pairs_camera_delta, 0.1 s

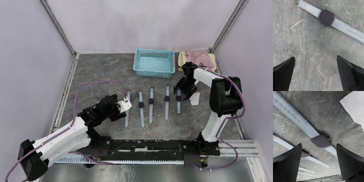R 299 28 939, 3 47 88, 71 61 -34, 69. L -130 97 845, 38 -18 91, 43 90 0, 86. Camera 869, -3 -50 -87

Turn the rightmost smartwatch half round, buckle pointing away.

R: position x=-1 y=+16 z=+12 rotation rx=-2.3 ry=+0.2 rz=+0.4 grip=-1 | L: rotation rx=-0.1 ry=-0.1 rz=+0.0 grip=+1
